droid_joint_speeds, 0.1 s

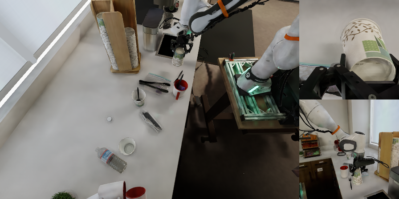R joints -22 7 1 -133 15 138 -107, 488 -163 147, 4 15 -99, -96 27 0, 68. Camera 695 539 857, 0 -45 -89, -100 1 0

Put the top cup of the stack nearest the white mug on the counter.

[-0.02, 0.16, 0.02, -0.01, 0.01, 0.17, -0.02, 0.23]
